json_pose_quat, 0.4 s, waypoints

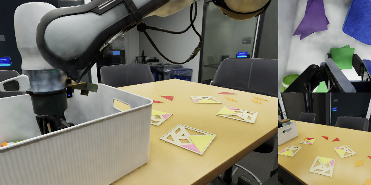R 460 551 19, 0 0 -100, -89 -45 0, 41. Camera 26 535 273, 86 -45 -26, -47 -88 -2
{"arm": {"position": [0.460, 0.551, 0.019], "rotation": [0.003, 0.853, -0.522, 0.000], "gripper": 0.041}}

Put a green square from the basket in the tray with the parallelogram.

{"arm": {"position": [0.470, 0.511, 0.154], "rotation": [0.000, 0.805, -0.593, 0.001], "gripper": 0.000}}
